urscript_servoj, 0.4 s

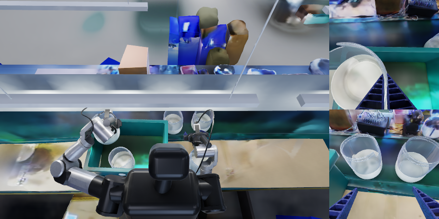R joints -10 -7 -7 -138 -15 86 -94, 441 -223 239, 81 12 -57, 15 -99 1, 103. L joints -39 75 1 -129 67 96 41, 434 288 389, 65 -1 -76, 0 -100 2, 7. Camera -177 6 1416, 56 -2 -82, -2 -100 2
servoj([-0.1804, -0.1233, -0.1280, -2.4111, -0.2565, 1.5004, -1.6362]) # right
rq_move(0) # right
servoj([-0.6889, 1.3136, 0.0146, -2.2432, 1.1766, 1.6683, 0.7114]) # left
rq_move(239) # left

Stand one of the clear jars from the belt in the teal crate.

servoj([-0.5804, 1.2862, 0.0141, -2.2778, 1.0980, 1.5987, 0.7108]) # left
rq_move(255) # left
